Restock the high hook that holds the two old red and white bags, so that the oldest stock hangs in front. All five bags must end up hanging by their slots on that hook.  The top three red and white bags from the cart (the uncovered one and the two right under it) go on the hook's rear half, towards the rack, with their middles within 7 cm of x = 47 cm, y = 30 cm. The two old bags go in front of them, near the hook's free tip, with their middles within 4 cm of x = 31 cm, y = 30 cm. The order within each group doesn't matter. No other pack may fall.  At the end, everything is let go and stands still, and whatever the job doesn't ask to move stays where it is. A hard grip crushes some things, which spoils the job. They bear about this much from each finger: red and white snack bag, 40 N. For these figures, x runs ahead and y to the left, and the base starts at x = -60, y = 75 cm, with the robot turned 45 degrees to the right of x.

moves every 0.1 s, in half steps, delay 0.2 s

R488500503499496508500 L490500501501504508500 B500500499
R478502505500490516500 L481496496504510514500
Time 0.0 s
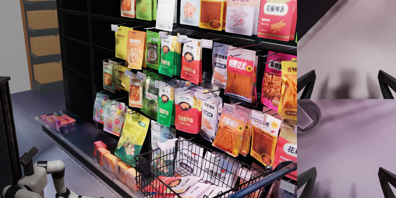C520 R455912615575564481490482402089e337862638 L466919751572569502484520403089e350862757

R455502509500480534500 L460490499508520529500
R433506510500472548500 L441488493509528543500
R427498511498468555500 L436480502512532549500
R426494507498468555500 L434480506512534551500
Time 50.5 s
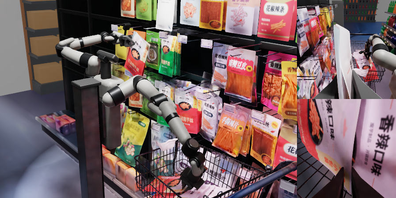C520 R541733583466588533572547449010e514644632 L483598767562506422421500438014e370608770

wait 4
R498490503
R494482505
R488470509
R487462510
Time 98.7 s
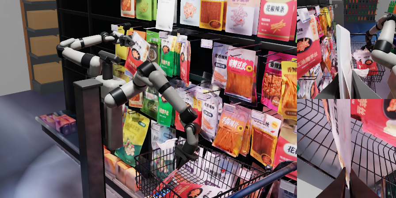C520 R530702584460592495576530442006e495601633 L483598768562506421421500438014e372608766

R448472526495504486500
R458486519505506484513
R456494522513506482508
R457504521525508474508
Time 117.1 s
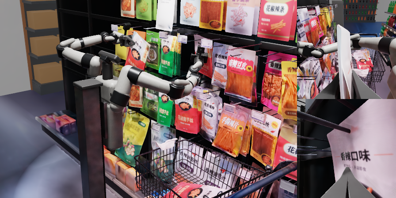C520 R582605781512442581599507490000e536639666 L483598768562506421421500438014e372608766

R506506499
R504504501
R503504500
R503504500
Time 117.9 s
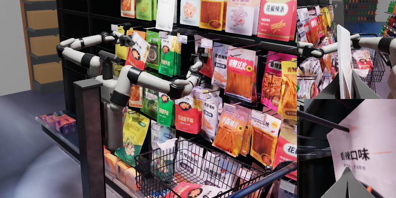C520 R583606781513442581599508490000e536639666 L483598768562506421421500438014e372608766

hold
hold
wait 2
R487498490 L504500498497500498490
R476498482 L507502498495500496490
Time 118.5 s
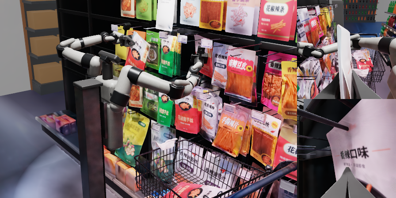C520 R583606781513442581599508490000e535638665 L483598768562506421421500438014e372608766

R447494458 L516508492488502493490
R422484437 L524512488484502491490
R403476425505498494500 L532518484480504487490
R401470421506498492500 L536520482478506486490
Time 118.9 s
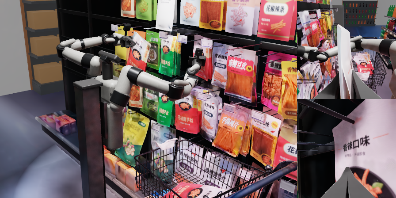C520 R575611774516445582599511488000e533636657 L485599767562498422421500438014e373608767

R401474421505498494500 L537520477476506485490
R399470422505498494500 L537520477476506485490
R400470423504494491506 L537520477476506485490
R403472425501490488506e430450430 L536520479476506485490
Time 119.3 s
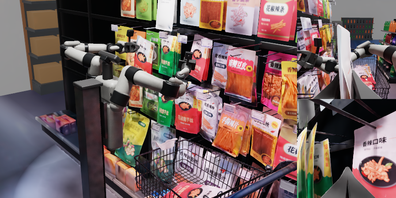C520 R558612759517446582598512488000e524628641 L492603764559480421420500440014e377609773

R415480429494474485515 L530516480480506487490
R420484433488458483514 L525512484484504491490
R437494433482454484521 L518506486489504494490
R435496437480452483514 L511504488494504495490
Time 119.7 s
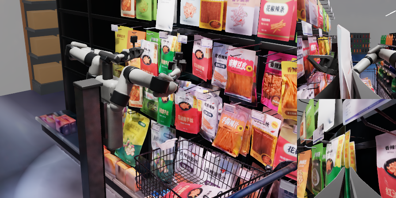C520 R543610746500450587600506503013e509618629 L498607762554465424418500442014e383611780

R428492439480450483521 L504500491495502496490
R429490437482450481515 L502498494
R436490445482454481522 L500498493
R436488455483456482515e467496488 L500496493
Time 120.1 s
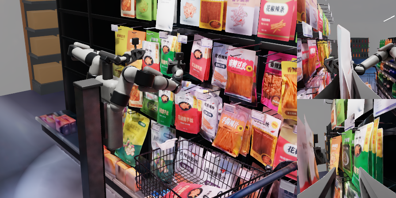C520 R532614733468466588594504535040e494610623 L499608761553462424418499443014e386612783

R432478491491466486510e489506492 L500496493
R426472525497474488500 L499498494e503492492
R416464560501480488500 Le504490491
R422464574502490491500 L500490497
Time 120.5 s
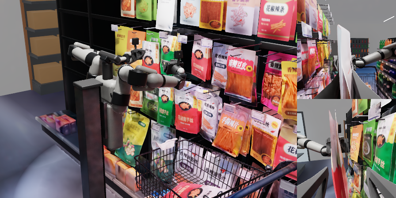C520 R523614730451476584586504552055e490609621 L500608760553461425418498443014e386612783

R432466564503492492492 L498488496
R443472547504490495492
R460480527504492495484
R464482518504492495484
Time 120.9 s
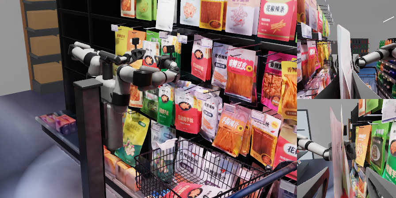C520 R515610742449477583585504553047e494610623 L500608760552461424418499443014e386612782

R474482508503494492484
R478484503503494492484 L498498496
R482484501504496495484 L499498492
R483486500504496495486 L498498489
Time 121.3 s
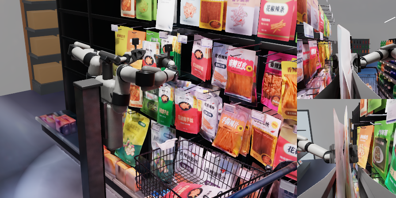C520 R512610744448478582584503554022e497610624 L500608761554461425418499442014e386612782

R484486501504496495487 L499498492
R484486501504496495487 L499498492
R484486501504496495488 L499498492
R484486501504496495492 L497498490
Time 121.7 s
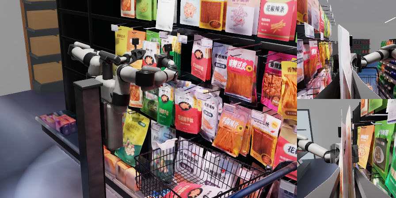C520 R512610744448478582584503554018e497610624 L500608761554461425418499442014e386612782

R484486501504496495492 L497498490
R484486501504496495492 L499498492
R484486501504496495490 L498498489
R484486501504496495490 L497498490
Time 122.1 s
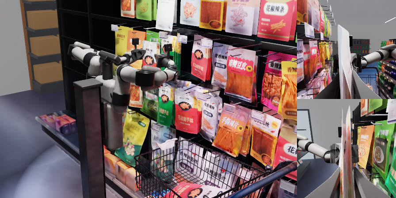C520 R512610744448478582584503554018e497610624 L500608762554461425418499442014e386612782

R484486501504496495490 L497498490
R484486501504496495490 L497498490
R484486501504496495490 L499498492
R484486501504496495490 L498498489502504501540
R484484501504496495490 L498498489502504501540
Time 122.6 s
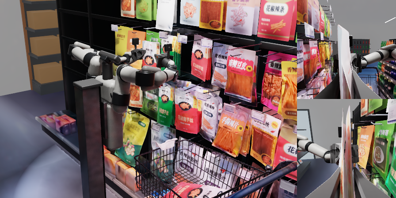C520 R512610744448478582584503554018e497610624 L500608762554461425418499442014e386612782

R483484500504496495489 L499500492502504501540
R480486500504494495494 L501502496500502500528
R483488500504494495494 L501502498499500502515
R484490501502496497494 L502502501499500502506
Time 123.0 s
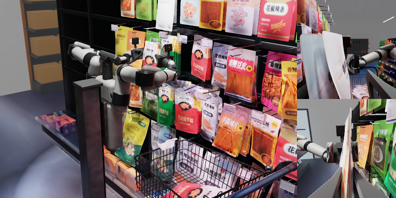C520 R513610744448478583584503554015e497610624 L499607760552461424418500443064e386611782

R487490500
R488492499
R490492500
R490494500
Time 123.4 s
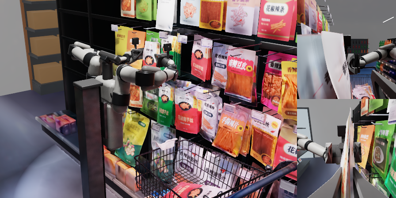C520 R512609744447479582584502554015e496610623 L499607760552461424417500444069e386611782

R493494500
R504494485
R515494469
R549494434503502500490
R582496406502508501490 L503500510
R605498389503530500490 L501500508
R603498382506542499490 L501500508
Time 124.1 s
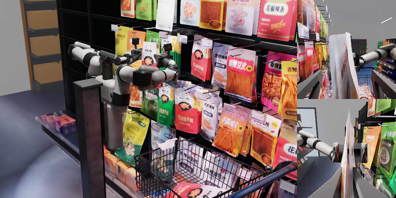C520 R516609734443479580582500558014e490609622 L499607759551460423417500445069e387611782

R597494375508548496490 L496498509505496504500
R596488374510552493490 L490494510508496506500
R600492395508550493490e447506491 L478482513516496509500
R598494418505546496490e478506493 L468476519520496513500
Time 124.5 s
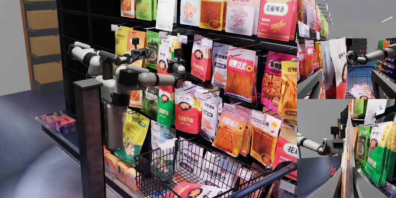C520 R533610713468476592595496532014e477608618 L499607759552463423417499444069e385611780

R588492458502536497490 L460472520524494515500
R577492483501528498490 L457472521525494516500
R558494493500518500490 L457470521527494515500
R543494489502514501490 L460470520527494515500
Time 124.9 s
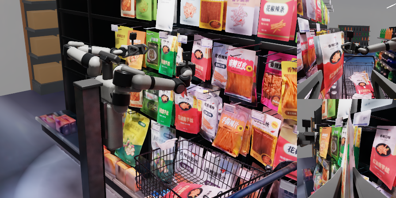C520 R549610704489476596599495510014e473608618 L492603763557482420418498442069e378610773

R526492489502510501490 L463476517522494514500
R520492487501508498490 L467478515519496511500
R515490486501506498490 L476484512513496510500
R514490488501506498490 L484488508508498506500
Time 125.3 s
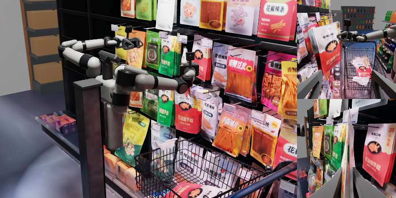C520 R553611704492477597600496507014e476608618 L485599766561500421421499439069e373609768

R514490488501506498490 L490496503
R514490488501506498490 L495498504
R511492488503506500490 L496498502
R505494494 L499498502
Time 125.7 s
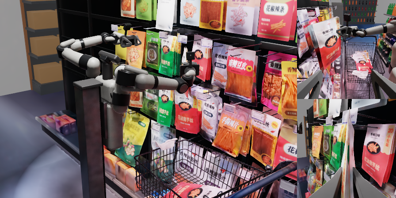C520 R554610703493477597600495506014e476608618 L484597767561505421421499439069e372609766

R502496497 L499498502
hold
hold
hold
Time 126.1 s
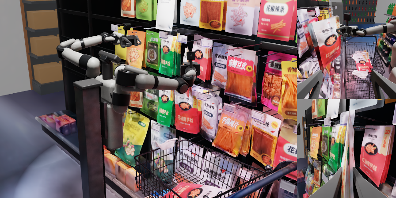C520 R554610703495476597600495504014e477608618 L484597767561505421421499439069e372609766

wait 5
R518496509501496506490
R535496516502494511490
R544488525499490514490
R539480531498486516490
R519462521500490510490
R495454514500494503490
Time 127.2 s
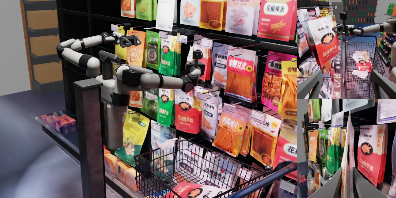C520 R563608705495475597600504507014e482608619 L484597767561505421421499439069e372609766

R466468499
R450478490
R442494497
R444498505
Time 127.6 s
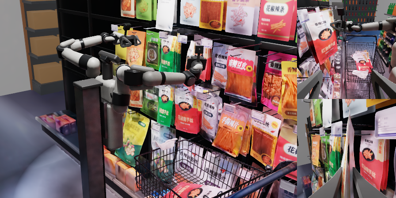C520 R559602706493474596599505509014e481608619 L483597767562505421421499438069e372609766

R445498534
R446498552
R458498563496498502490
R466498562491498506490
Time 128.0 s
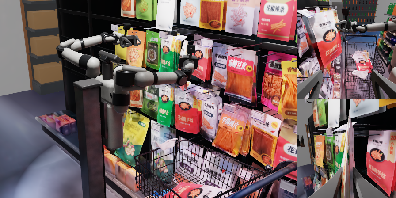C520 R550601711494474596600506508014e475608617 L483597767561505421421499438069e372609766

R480494567484498511490
R480492582482496514490
R489498573483496517490
R500498557483500517490
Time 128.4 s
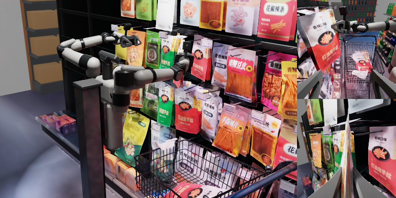C520 R547601722498481598599513505014e476608617 L484597767561505421421499439069e373609766

R499494542486500512490
R501496528491500506490
R500498513
R501496506
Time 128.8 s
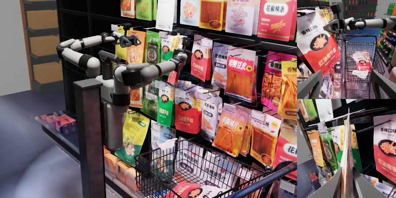C520 R547601731500491600597523502014e482607619 L483597767561505421421499438069e372609766

R499496502
R499496502
R499496502
R499496502
R500496500
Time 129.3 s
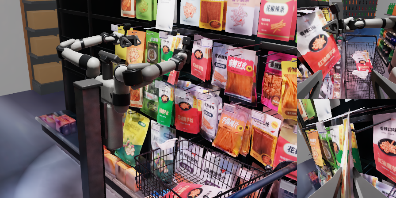C520 R547601731500491600597523502014e483607619 L483597767561505421421499438069e372609766

hold
hold
hold
hold
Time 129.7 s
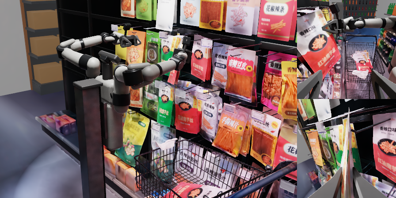C520 R547601731500491600597523502014e483607619 L483597767561505421421499438069e372609766

R499496504498500503490
R497496508498500506490
R500494513
R506496515499502504490
R512500514
R516504512
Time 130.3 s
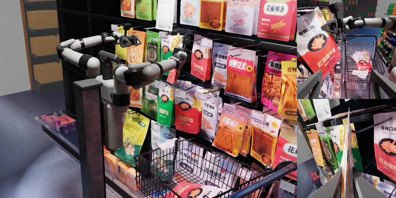C520 R547600733500493600597525502014e485607620 L483597767561505421421499438069e372609766

R519510511500502500490
R516508512502500497490
R517508510507502490490
R517510510510502487490
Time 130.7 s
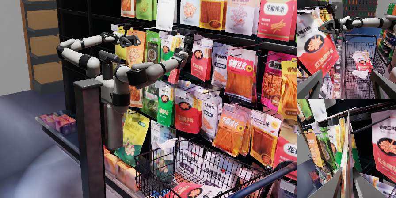C520 R550601735500493600597525502014e489607621 L483597767561505421421499438069e372609766

R516514512512502487490
R511516516512502487490
R513514517512502487490
R514512518511502486490
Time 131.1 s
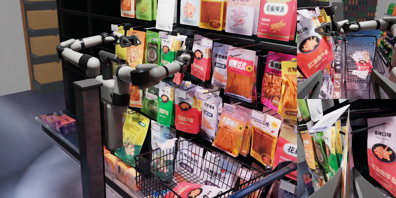C520 R554603737502485599599515501014e493608622 L483597767561505421421499438069e372609766

R516512519511500486490
R520510517511502488490
R517508510509502492490
R508506509506502495490
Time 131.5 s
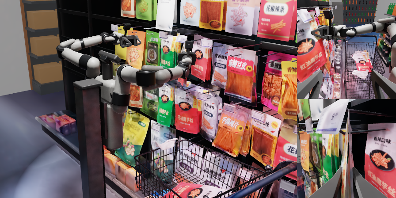C520 R556605741500478597600504501014e498610624 L483597767561505421421499438069e372609766

R503502502
hold
hold
hold
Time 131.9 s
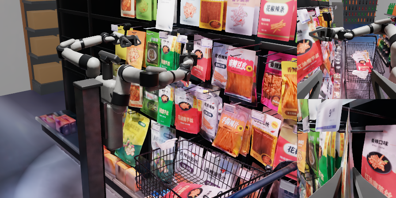C520 R557606742500475597600502501014e501611625 L483597767561505421421499438069e372609766

hold
hold
hold
hold
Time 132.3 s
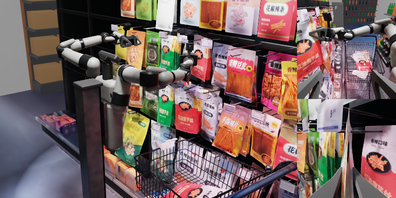C520 R558606741500475597600502500014e501611625 L483597767561505421421499438069e372609766

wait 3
R502500501499500502521
R502500501499500502521
R499500502499500502517
R499506502
